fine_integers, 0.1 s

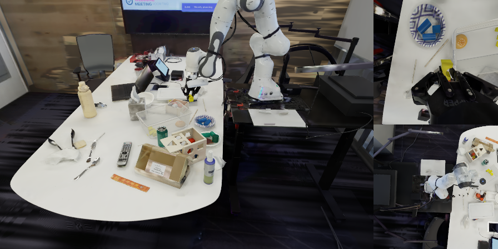R 468 22 167, 5 -13 -99, 92 40 0, 30. Camera 416 1377 838, 5 -83 -55, -100 -5 0
46774,2233,16657,16538,25280,-1228,2972

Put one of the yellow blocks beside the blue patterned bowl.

39066,-1358,12334,17189,25007,-1108,3
